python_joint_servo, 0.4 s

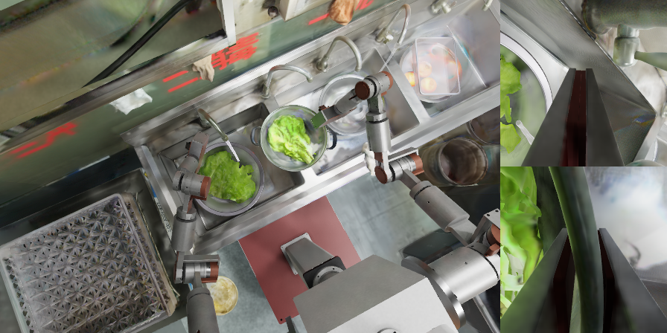R joints 141 -87 -83 -67 15 119 1, 549 -277 52, 1 28 -96, -1 -96 -28, 9. L joints -125 -89 126 -85 -23 75 -81, 691 176 85, 46 -39 -80, 51 -62 60, 0. Camera 401 123 1179, 11 -6 -99, -45 -89 0
right.servo_j([2.453, -1.521, -1.451, -1.177, 0.258, 2.072, 0.019])
right.gripper.move(0.009)
left.servo_j([-2.179, -1.550, 2.198, -1.479, -0.398, 1.309, -1.405])
left.gripper.move(0.000)

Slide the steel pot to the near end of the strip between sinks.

right.servo_j([2.385, -1.530, -1.437, -1.305, 0.255, 2.115, 0.082])
right.gripper.move(0.000)
left.servo_j([-2.239, -1.542, 2.244, -1.456, -0.417, 1.456, -1.404])
